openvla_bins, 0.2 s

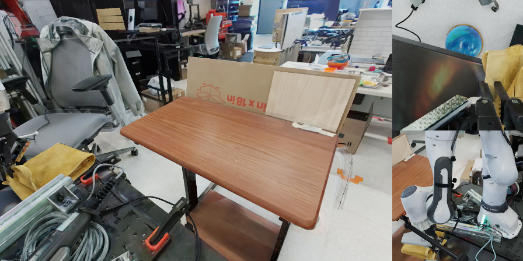R -492 115 498, -4 94 33, 43 -28 86, 9. Camera 332, -7 -84 -54

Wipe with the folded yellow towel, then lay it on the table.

124 131 124 127 128 128 0
